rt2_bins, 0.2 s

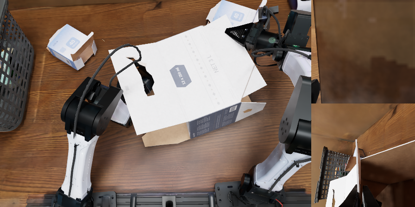R 457 -239 183, 55 80 -23, 9 -33 -94, 3. L 432 -47 62, 65 -76 -5, -72 -64 27, 90. Camera 9 -30 870, 33 4 -94, -7 -99 -7

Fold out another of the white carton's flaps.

0 128 128 128 128 128 128 255 128 128 127 128 128 128 29
